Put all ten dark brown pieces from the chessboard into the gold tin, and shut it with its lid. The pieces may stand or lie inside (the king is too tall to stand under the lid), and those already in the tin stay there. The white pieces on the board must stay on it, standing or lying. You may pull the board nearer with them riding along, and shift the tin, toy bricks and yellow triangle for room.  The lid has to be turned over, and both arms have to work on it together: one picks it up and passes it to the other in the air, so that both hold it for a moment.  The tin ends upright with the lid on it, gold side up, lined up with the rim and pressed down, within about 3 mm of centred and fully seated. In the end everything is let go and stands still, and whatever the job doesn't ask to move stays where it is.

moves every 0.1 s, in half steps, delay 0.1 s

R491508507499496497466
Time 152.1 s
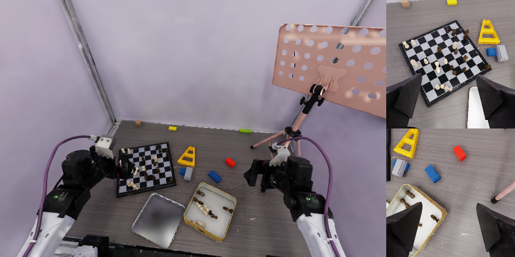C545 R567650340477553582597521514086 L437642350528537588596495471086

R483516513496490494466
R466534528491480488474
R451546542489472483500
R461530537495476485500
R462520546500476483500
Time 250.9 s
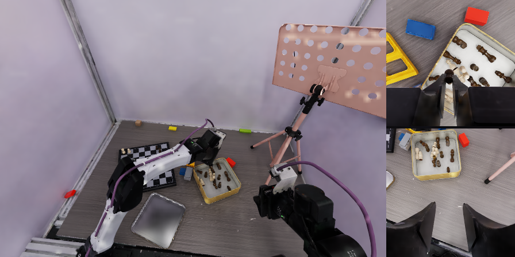C545 R562638313479552583597500525045 L529674374541574553580499440011

L560522494504510501490
L536536490503506503490
L516538491
L511540498
L509548499504502499490
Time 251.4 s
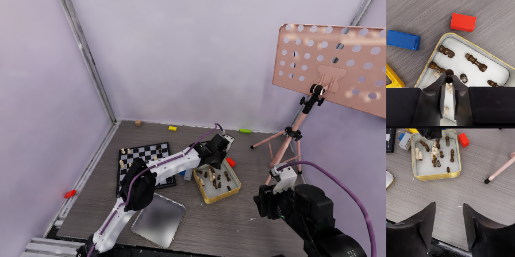C545 R562638313479552583597500525045 L538680374543574552577500437011

L510550497
L510542497
L511530498
L511524498
L508524496
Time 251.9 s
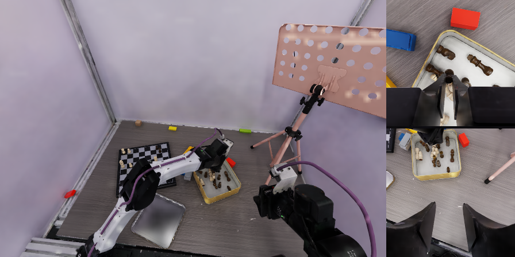C545 R562638313479552583597500525045 L538687374543574552577500436011

L507526494
L505530493
L505528493
L505522493
L505516493
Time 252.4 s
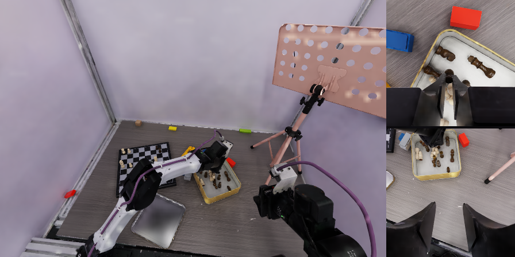C545 R562638313479552583597500525045 L538690375543573553577500436011

L505512493
L505512493
L505512493
L503512492
L502508494
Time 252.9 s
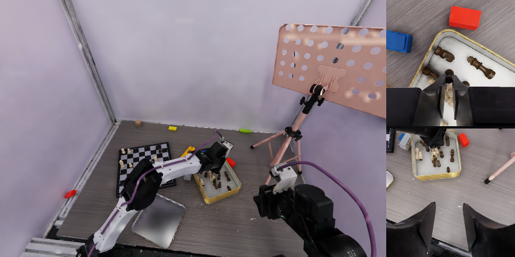C545 R562638313479552583597500525045 L539691374544573553577500436011

L499504497
hold
hold
hold
hold
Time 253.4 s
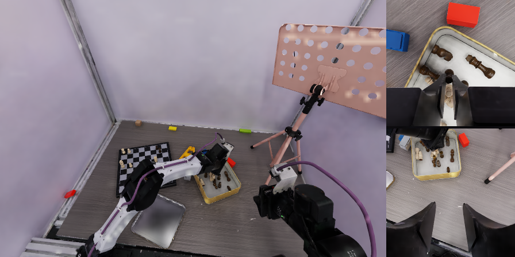C545 R562638313479552583597500525045 L539692374543573553577501436011

L499498502498500499514
L499498502498500499510
L499498502498500499509
hold
hold
hold
